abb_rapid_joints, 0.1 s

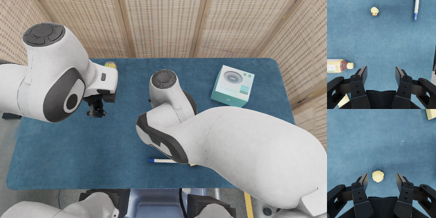R joints 11 6 21 -141 -4 147 81, 407 6 120, -1 0 -100, -100 2 1, 53. L joints -11 -31 5 -149 3 118 33, 373 211 299, 0 0 -100, -100 -6 0, 51. Camera 162 -13 867, 35 3 -93, 9 -100 1
T_ROB_R: MoveAbsJ [10.9,6.5,20.8,-141.0,-3.5,146.8,80.8], vmax, fine, tool0;
T_ROB_R: g_MoveTo 52.5;
T_ROB_L: MoveAbsJ [-11.2,-30.7,5.1,-148.6,2.8,117.9,33.3], vmax, fine, tool0;
T_ROB_L: g_MoveTo 50.6;

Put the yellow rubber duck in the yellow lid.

T_ROB_R: MoveAbsJ [11.6,9.2,20.6,-139.2,-6.0,147.7,83.4], vmax, fine, tool0;
T_ROB_R: g_MoveTo 52.3;
T_ROB_L: MoveAbsJ [-10.6,-32.3,5.8,-147.9,3.7,115.4,34.4], vmax, fine, tool0;
